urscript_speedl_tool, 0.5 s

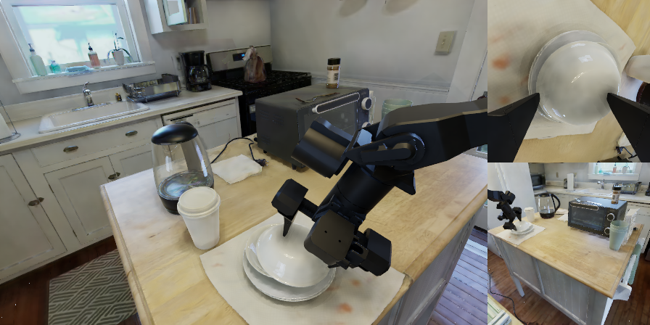R 87 339 319, -37 90 21, -78 -43 45, 86. Camera 409, -4 46 89, 100 9 0

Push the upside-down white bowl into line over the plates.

speedl(in_tool([0.000, 0.010, -0.005, 0.19, 0.00, 0.00]), a=5)
rq_move(0)
